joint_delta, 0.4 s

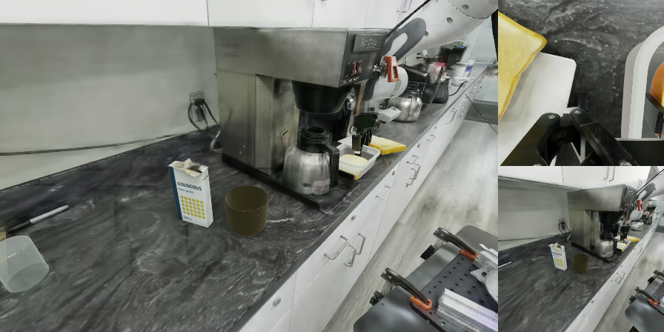R joints -18 26 0 -115 -2 131 -32, 535 -174 18, -16 2 -99, -25 97 6, 58. Camera 53 634 438, 75 -46 -48, -53 -85 -1

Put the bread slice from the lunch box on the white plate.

R476475511437558588459499
